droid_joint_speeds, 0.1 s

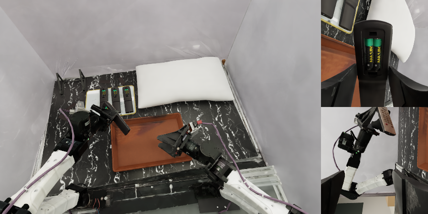R joints 39 33 16 16 -12 89, 173 -68 232, 62 78 -4, -1 -4 -100, 82. L joints -20 63 41 -4 0 -66, 331 151 192, 85 -30 -43, 23 -51 83, 49. Camera -83 -50 917, 52 -3 -85, -8 -100 -1

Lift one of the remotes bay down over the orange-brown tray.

[0.02, 0.00, -0.01, -0.01, -0.01, -0.03, 0.09, -0.65, -0.15, -0.27, 0.30, -0.64, -0.42, 0.92]
